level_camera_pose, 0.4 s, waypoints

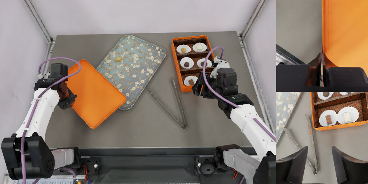R 243 802 466, -19 62 76, 96 28 1, 59. L -334 821 408, -28 91 31, 71 -2 70, 2. Camera 951, -3 87 49, 100 4 0
R561700367481562576596528501059 L416705352472591531571498570002

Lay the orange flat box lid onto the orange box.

R545690347467544584573568492058 L448695368476591534583501556000
